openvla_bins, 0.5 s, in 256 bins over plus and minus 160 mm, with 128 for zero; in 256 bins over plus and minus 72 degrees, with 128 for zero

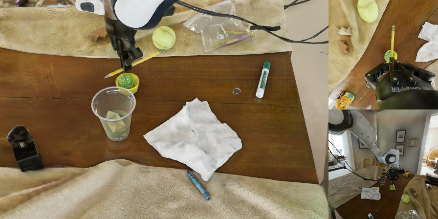R -92 -108 987, 0 63 78, 56 65 -52, 7. Camera 785, 0 -63 -78

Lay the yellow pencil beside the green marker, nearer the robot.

128 128 128 128 128 128 0
